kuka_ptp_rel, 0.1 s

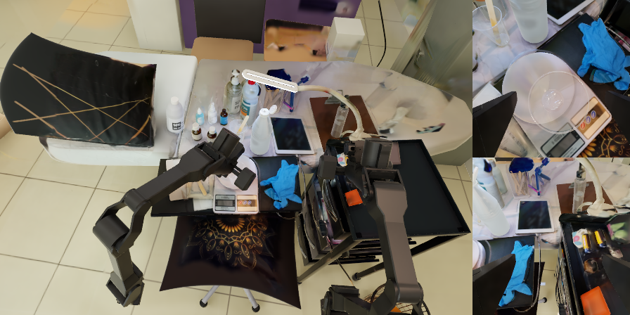R joints 1 71 75 -44 0 0, 357 -296 291, 76 2 -65, 2 -100 -1, 86. L joints -37 103 87 -36 0 0, 381 21 178, 49 -36 -79, -59 -81 0, 86. Camera -129 0 987, 56 2 -83, 8 -100 3

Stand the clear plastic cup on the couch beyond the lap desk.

L: PTP_REL {A1 -0.06, A2 0.01, A3 -0.41, A4 0.42, A5 -0.04, A6 -0.05}
